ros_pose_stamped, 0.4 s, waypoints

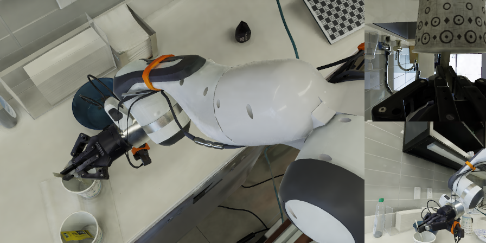R 513 293 146, 15 94 -31, -99 16 0, 11. Camera 165 233 882, 34 -29 -89, -64 -77 0
pose: {position: {x: 0.5133, y: 0.2935, z: 0.1459}, orientation: {x: -0.524, y: 0.618, z: 0.379, w: 0.447}}
gripper: {position: 0.0105}

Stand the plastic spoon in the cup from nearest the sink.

pose: {position: {x: 0.5123, y: 0.2939, z: 0.1297}, orientation: {x: -0.528, y: 0.622, z: 0.372, w: 0.443}}
gripper: {position: 0.0003}
